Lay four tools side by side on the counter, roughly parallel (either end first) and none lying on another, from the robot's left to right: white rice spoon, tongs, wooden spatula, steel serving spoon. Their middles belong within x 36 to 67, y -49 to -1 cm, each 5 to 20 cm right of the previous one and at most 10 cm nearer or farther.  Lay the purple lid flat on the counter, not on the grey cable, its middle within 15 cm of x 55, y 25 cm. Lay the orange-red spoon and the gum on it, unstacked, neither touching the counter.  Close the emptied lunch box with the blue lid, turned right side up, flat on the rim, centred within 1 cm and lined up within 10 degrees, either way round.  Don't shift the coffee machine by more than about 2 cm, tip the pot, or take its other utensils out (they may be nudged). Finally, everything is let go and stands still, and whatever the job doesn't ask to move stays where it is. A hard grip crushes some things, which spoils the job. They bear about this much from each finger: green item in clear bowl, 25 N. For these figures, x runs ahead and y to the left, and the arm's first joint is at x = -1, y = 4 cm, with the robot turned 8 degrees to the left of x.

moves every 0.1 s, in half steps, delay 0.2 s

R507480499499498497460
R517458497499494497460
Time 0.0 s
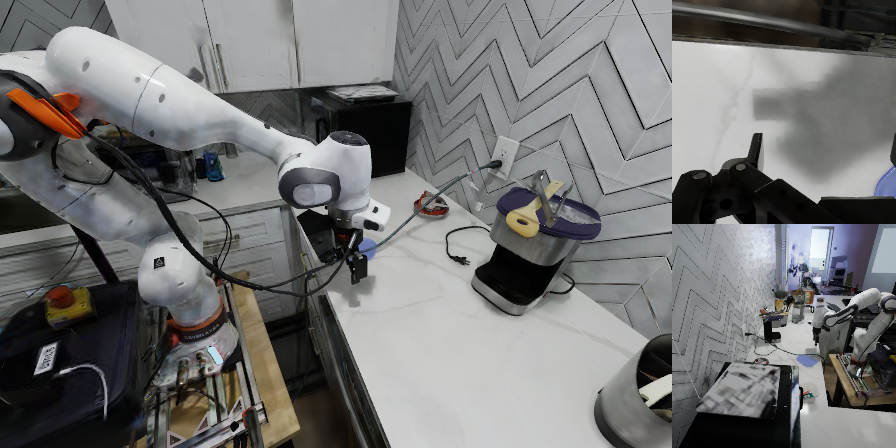C535 R504626374499600505461495592088e394517351

R531418495497490492460
R542382491495484491460
R552348489494480489460
R559328488493476486466
R562318485492474485476
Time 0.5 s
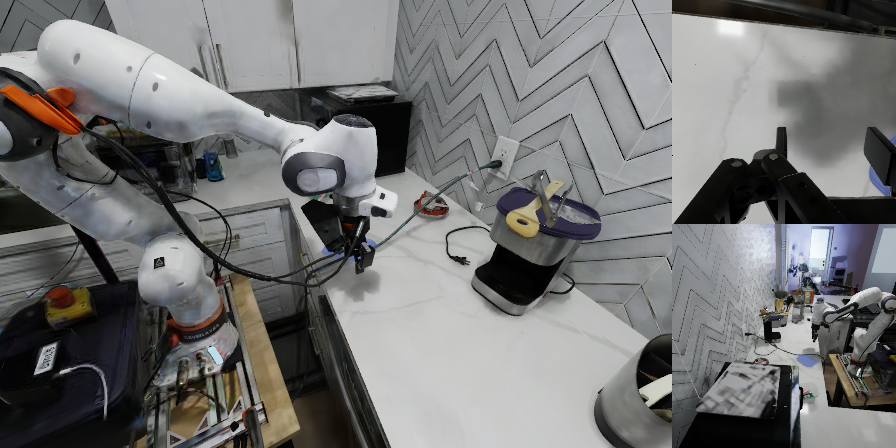C535 R511613373503600505456497590049e393517351

R564316486492474485484
R577324487490472484493
R590332487489472486500
R616354488489472486500
R641374491488470488500
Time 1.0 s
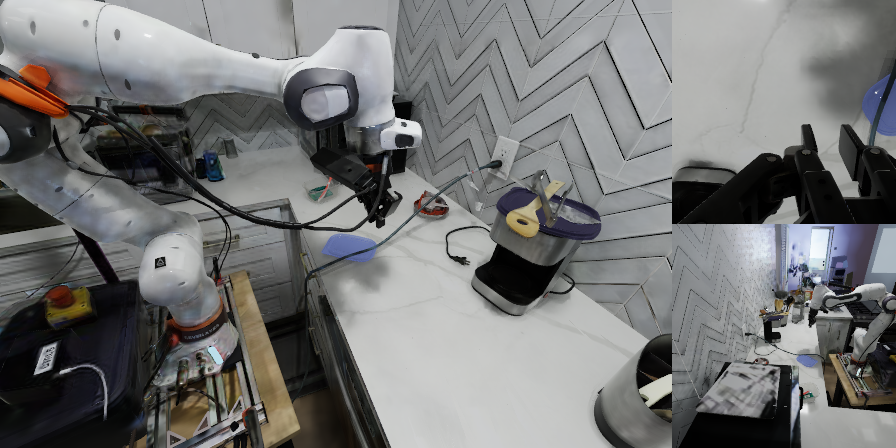C535 R523579372515599503443506582024e395516351

R668406494488472488500
R686430498487472490500
R698456506489472490500
R707470510490472489500
R714478513491474487500
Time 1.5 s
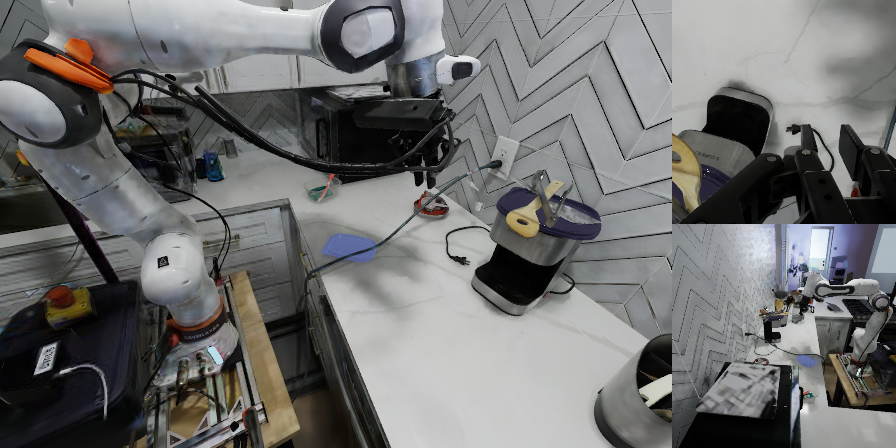C535 R546561370525597501433516572024e411515356

R719480513492474483500
R711478512492476483500
R703478508492476483500
R675478504492480485500
R644480503492482488500
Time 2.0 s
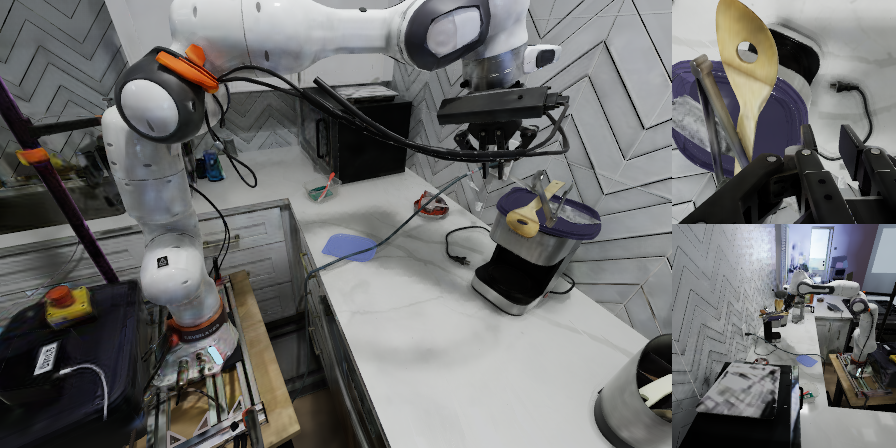C535 R580559373532595502424524561024e440521367

R602482503493486492500
R573482503495488496500
R544482505497492497500
R525482503499494497500
R512486503
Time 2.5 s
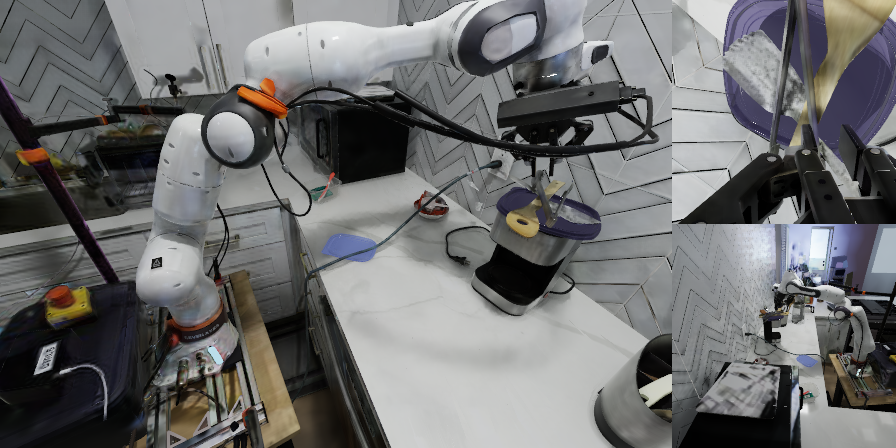C535 R603558373538593502421531553024e463534370

R503488503
R499490502
R499492502
R500494500
hold
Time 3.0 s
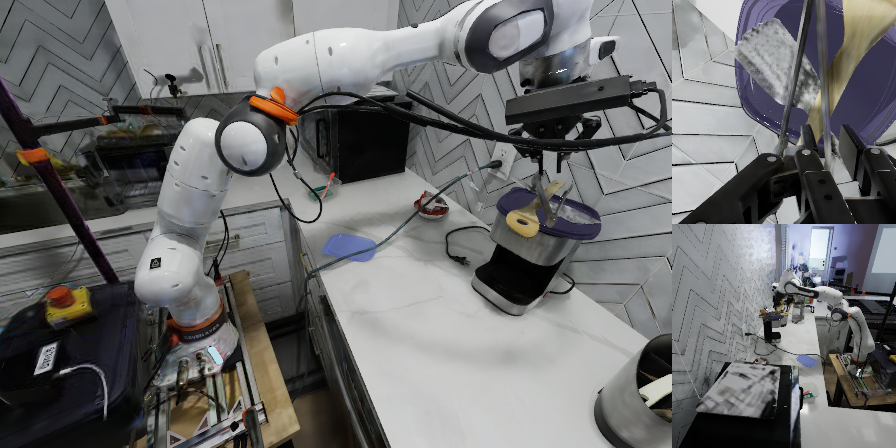C535 R604556374538592501421532552024e466537370

hold
hold
hold
hold
hold
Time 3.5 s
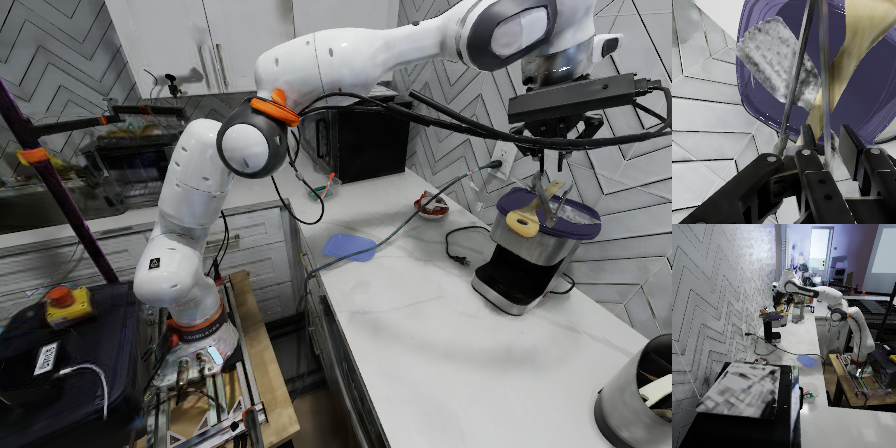C535 R605556374538592502420532552024e467538370

hold
R501510503497496501500
R505520504497490503500
R510540507494484504500
R516550508491480505500
R517550506492482503500
R516544503495486502500
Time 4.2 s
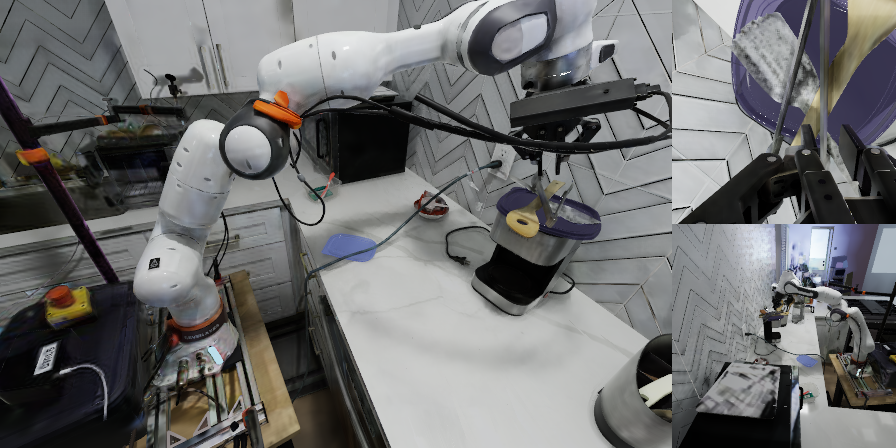C535 R605560375536593503417531545024e468539370

R514534502496492500500
R515526500
R513520500
R513518500
R512520499
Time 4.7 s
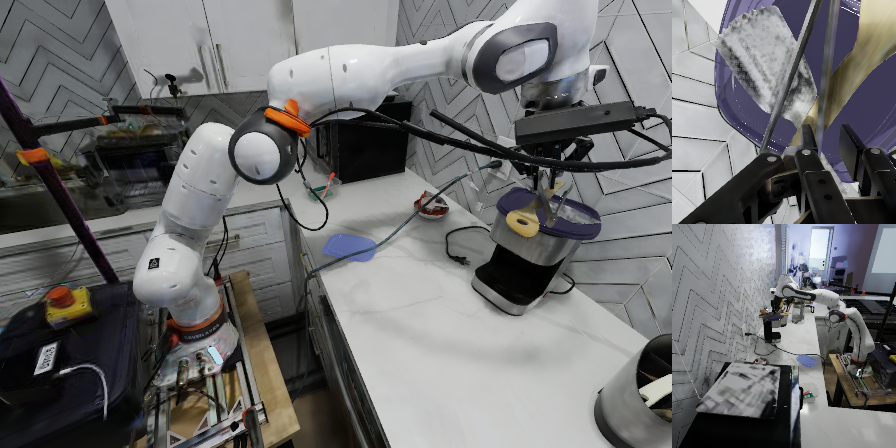C535 R607567376533594502413530540024e470541371

R510520498
R507520499
R505518498
R504514500
R502508501
